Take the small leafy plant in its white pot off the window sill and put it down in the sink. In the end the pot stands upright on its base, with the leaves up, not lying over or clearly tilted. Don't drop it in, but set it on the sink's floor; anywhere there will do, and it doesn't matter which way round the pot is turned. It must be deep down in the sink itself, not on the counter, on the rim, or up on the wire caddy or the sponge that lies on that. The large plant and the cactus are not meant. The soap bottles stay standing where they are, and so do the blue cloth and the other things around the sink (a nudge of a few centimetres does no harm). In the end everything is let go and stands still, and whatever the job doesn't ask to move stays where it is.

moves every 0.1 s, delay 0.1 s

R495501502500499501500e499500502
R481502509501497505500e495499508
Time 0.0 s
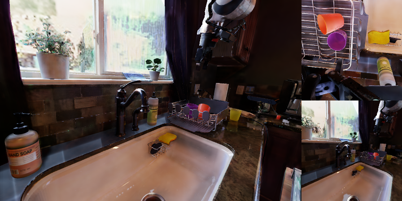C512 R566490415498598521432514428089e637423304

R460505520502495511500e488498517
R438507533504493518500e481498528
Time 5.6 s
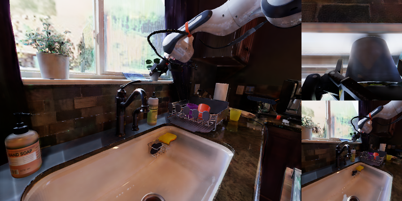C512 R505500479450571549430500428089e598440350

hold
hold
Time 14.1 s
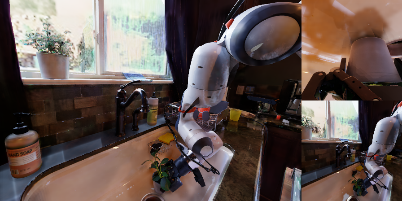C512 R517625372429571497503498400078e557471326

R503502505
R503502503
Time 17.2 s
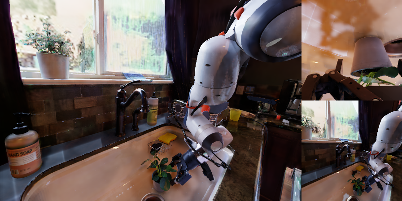C512 R527614376430572501500502400088e559464317

R502425490498498501500
R502426490
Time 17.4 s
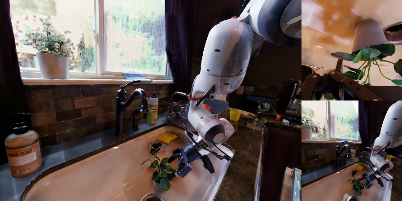C512 R526604376430571501500501400088e564457313

R501426491
R502446492
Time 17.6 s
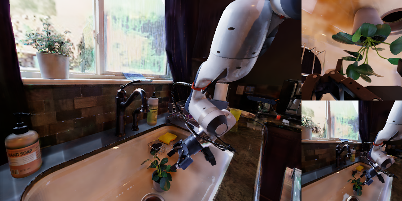C512 R526594375431572501500501400088e571448312

R502465493498498502500
R503484494499498501500e517485502
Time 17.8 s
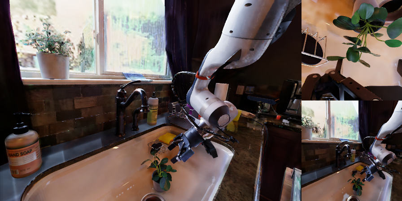C512 R526588375430571501499501400088e577443312

R504495497e505496499
R503500499500497499500
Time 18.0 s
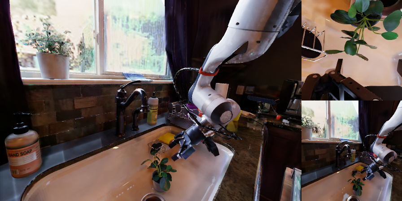C512 R526585374429570501498499400088e580440312

R501500499501496499500
R500499501501497499500
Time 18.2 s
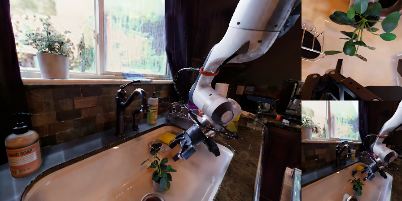C512 R527586373429571500500500400088e580440312

R499499502
R499499502
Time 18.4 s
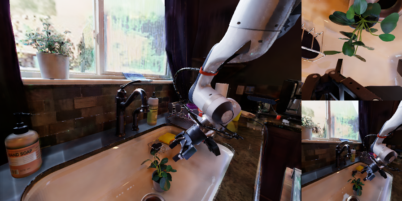C512 R527585373430571499501500400088e580439312

R498500502
R498500502
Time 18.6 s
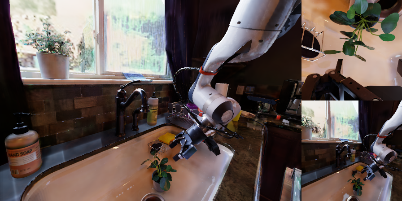C512 R527585373430571499502500400088e581439312

R498501502
R498501502
R498501501
hold
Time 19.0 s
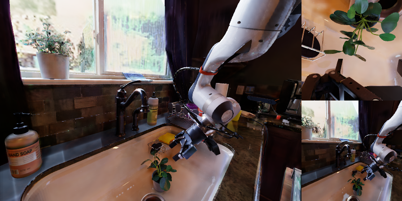C512 R527585373430571499502500400088e581439312

hold
hold
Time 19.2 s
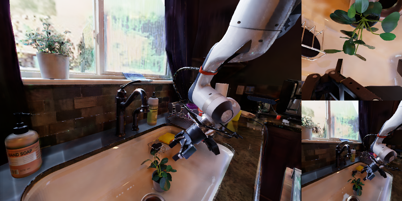C512 R526585373429571499502500400088e580440312

hold
R501502501
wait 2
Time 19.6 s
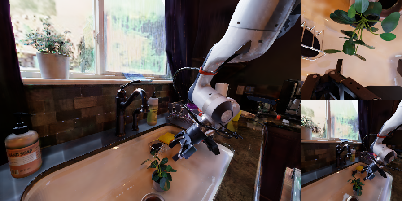C512 R527585373430571499502500400088e580440312

hold
hold
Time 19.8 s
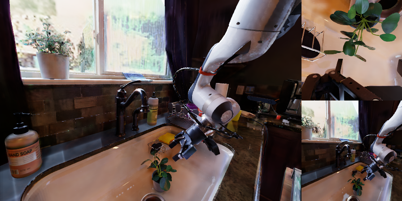C512 R527586374430571499502500400088e580440312

hold
hold
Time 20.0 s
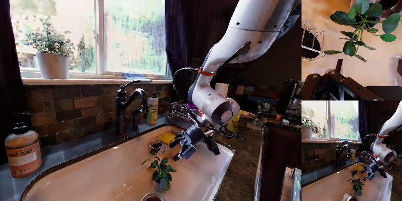C512 R527586374430571499502500400088e580440312

hold
hold
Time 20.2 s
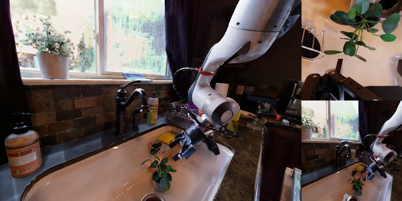C512 R527586374430571499502500400088e580440312

hold
hold
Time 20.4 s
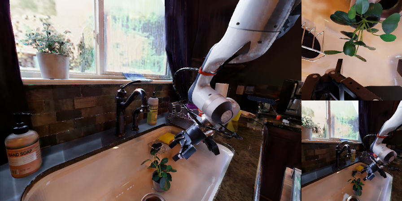C512 R527586374430571499502500400088e580440312

done
